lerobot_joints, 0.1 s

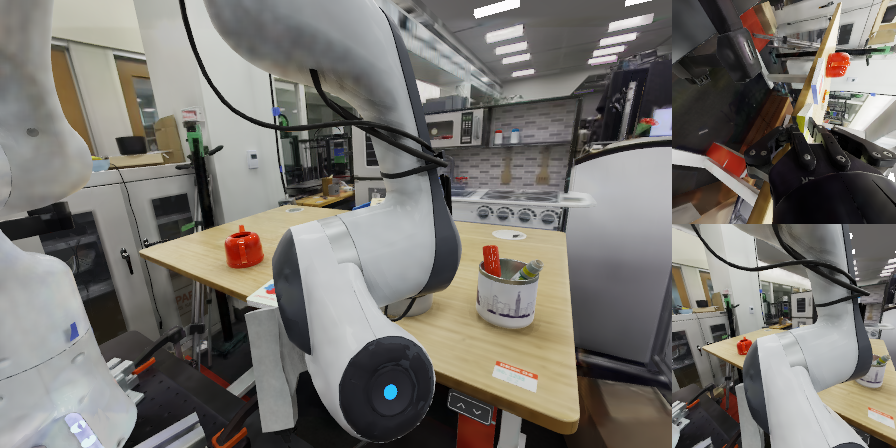R joints -54 25 -3 -149 72 114 -86, 314 -134 12, 57 68 -46, 29 35 89, 25. Camera -24 -431 331, 79 55 -28, 55 -83 -8
{"j1.pos": -53.8, "j2.pos": 24.8, "j3.pos": -3.4, "j4.pos": -148.7, "j5.pos": 71.8, "j6.pos": 113.8, "j7.pos": -86.4, "grip.pos": 28}

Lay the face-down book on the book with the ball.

{"j1.pos": -52.9, "j2.pos": 15.7, "j3.pos": -4.3, "j4.pos": -152.8, "j5.pos": 69.0, "j6.pos": 112.8, "j7.pos": -80.5, "grip.pos": 0}
